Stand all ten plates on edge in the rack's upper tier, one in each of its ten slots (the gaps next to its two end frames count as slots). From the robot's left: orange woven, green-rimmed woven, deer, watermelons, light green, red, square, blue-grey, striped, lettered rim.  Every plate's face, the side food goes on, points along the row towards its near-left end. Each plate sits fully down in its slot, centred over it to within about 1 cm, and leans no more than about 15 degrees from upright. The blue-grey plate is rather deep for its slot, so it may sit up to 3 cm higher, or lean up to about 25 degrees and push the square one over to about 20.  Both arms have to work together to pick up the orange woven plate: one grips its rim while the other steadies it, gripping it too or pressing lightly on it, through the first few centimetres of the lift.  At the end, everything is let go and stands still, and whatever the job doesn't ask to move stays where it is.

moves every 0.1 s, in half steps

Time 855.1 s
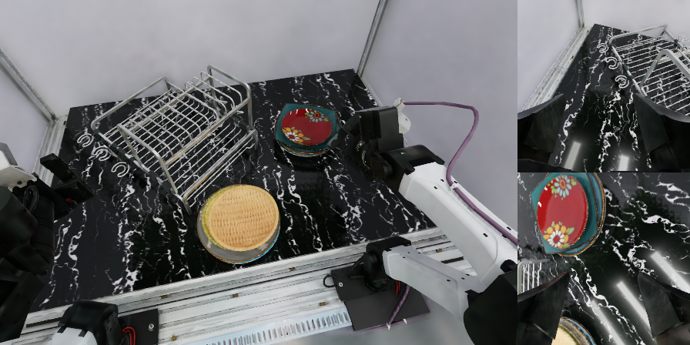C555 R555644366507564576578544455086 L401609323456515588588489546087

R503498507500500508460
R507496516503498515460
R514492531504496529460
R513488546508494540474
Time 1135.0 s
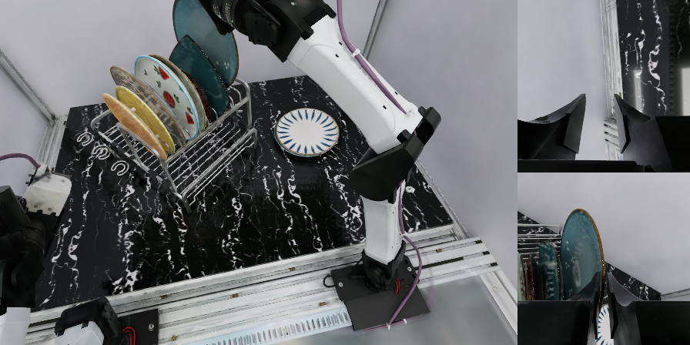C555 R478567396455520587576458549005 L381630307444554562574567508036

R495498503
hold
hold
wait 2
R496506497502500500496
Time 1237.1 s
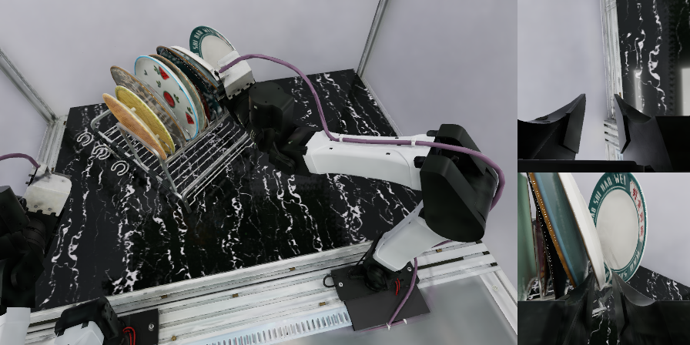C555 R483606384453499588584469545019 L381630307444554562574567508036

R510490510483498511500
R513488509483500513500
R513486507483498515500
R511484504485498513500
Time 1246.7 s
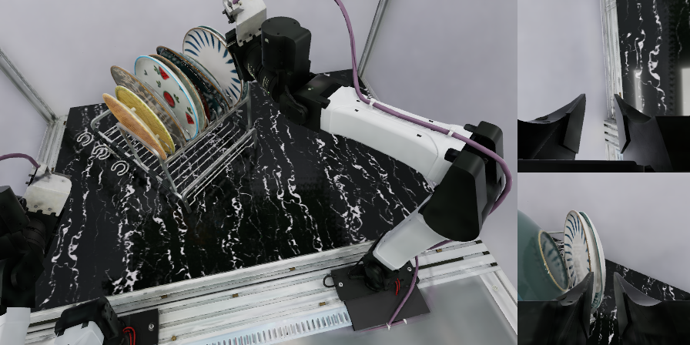C555 R489585391451502587585475547029 L381630307444554562574567508036

R536468413497478514514
R518498402492468517500
R494534401488458518500
R476554407484454517500
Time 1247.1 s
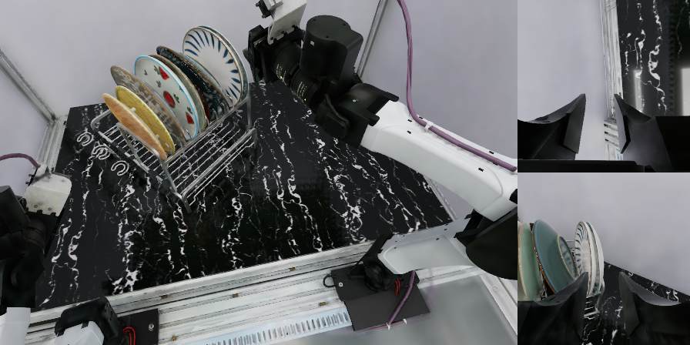C555 R496578378443494582582483555036 L381630307444554562574567508036

R469550432487462514500
R468536438489464514500
R471524441492468517500
R474524439492468517500
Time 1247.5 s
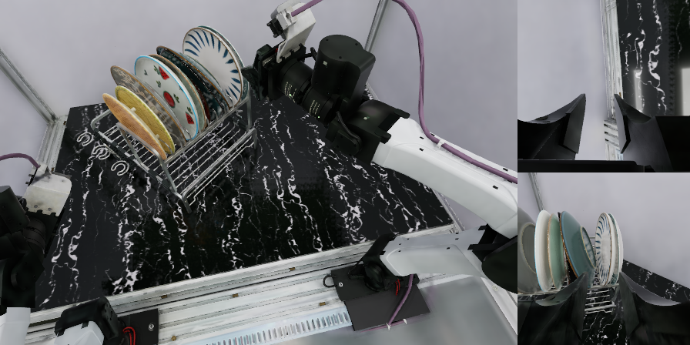C555 R495582370433494574575490566036 L381630307444554562574567508036

R478520447495472515500
R475516452495474513500
R476518458496478511500
R475522460494478509500
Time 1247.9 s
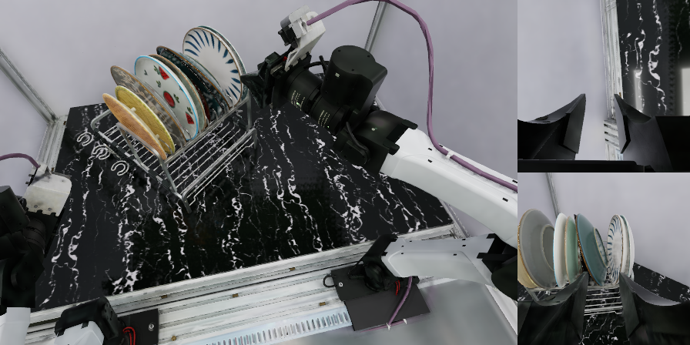C555 R495581365428490569570495571036 L381630307444554562574567508036

R477524463494480507500
R477522465495480505500
R479522465497482505500
R479524465495482505500
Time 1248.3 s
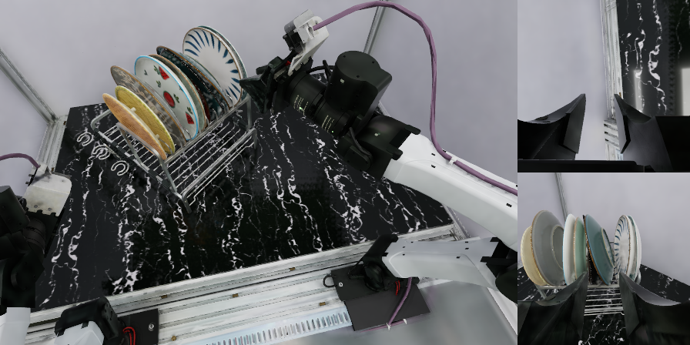C555 R495581362426488566567498575036 L381630307444554562574567508036

R478524469495484505500
R479522475495486503500
R480522480496488501500
R481524482496488501500
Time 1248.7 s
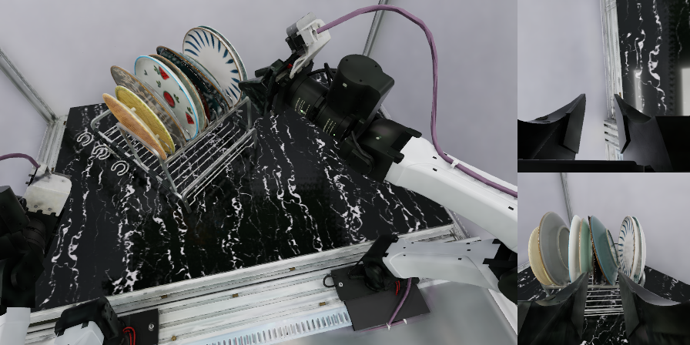C555 R494581361424487564565499576036 L381630307444554562574567508036

R481526484496490499500
R483526484496490499500
R482524486496490499500
R482524486496490499500
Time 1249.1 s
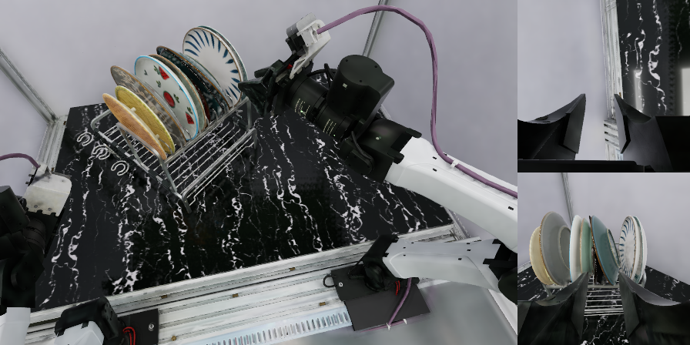C555 R494581360424487564564499577036 L381630307444554562574567508036

R482526486496490499500
R482524486496492499500
R484526487496492499500
R484526487496492499500
R484526487496492499500
R484526487496492499500
R484524487496492499500
R484524487496492499500
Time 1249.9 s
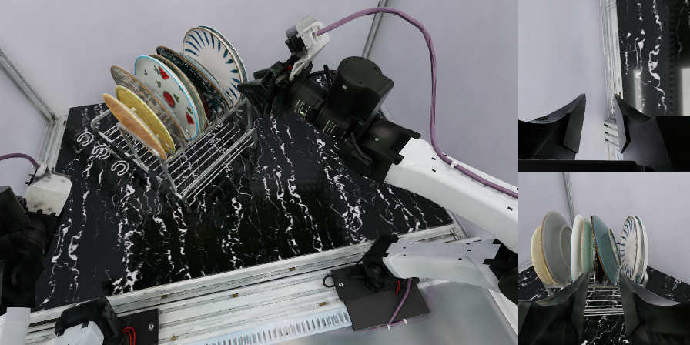C555 R494582360424487563564500577036 L381630307444554562574567508036

R486522489496492499500
R487516491498494500500
R487516491498494500500
R487516491498494500500
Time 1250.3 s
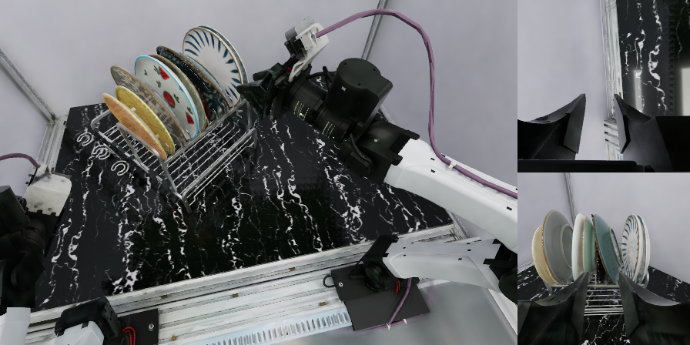C555 R493582360423487563563500577036 L381630307444554562574567508036

R487516491496494499500
R487518491496494497500
R489518492496494497500
R489518492496494497500
R487518491496494497500
R489518492496494497500
R489518492496494497500
R489518492496494497500
R489518492496494497500
R489518492496494497500
R489518494
R491516494
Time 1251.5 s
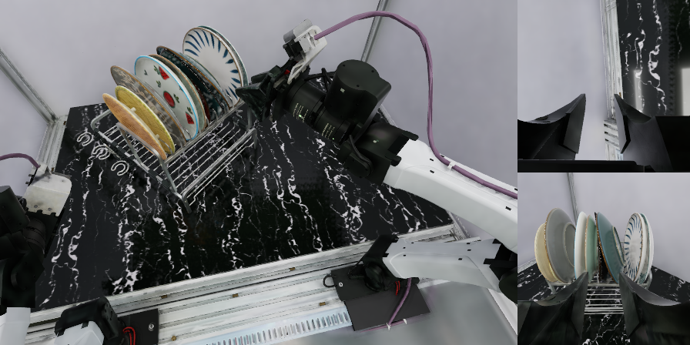C555 R492583359422487561562500579036 L381630307444554562574567508036

R495510497
R496506499
R496506499
R498506502
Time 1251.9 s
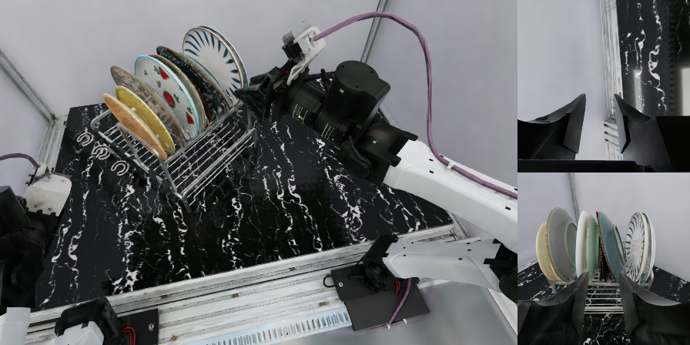C555 R492583359422487561561500579036 L381630307444554562574567508036

R498506502
R498506502
R498506502
R498506502
